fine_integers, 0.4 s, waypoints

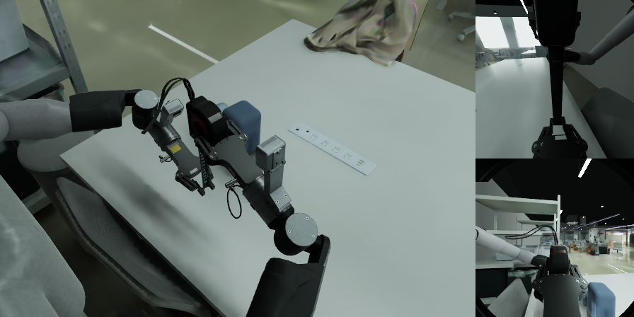R 425 -6 365, 8 94 34, 100 -9 0, 42. L 427 30 145, -8 -94 -34, -100 8 -1, 23. Camera 81 -425 853, 48 48 -73, 70 -71 0
42451,-586,36501,-10019,-9171,-14240,4192,42747,2972,14499,13848,-15102,9793,2261

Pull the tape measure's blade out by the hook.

42443,-719,38184,-9980,-9184,-14278,0,42842,3080,10569,13937,-15035,9741,0
